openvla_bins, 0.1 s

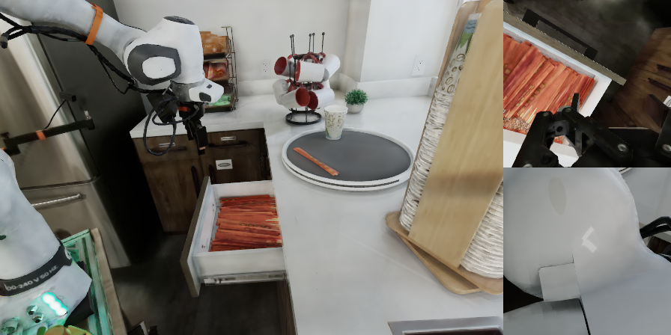R -171 -65 766, -3 76 65, -50 -58 65, 85. Camera 456, -8 -86 -50

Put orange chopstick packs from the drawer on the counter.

136 134 133 126 135 131 212
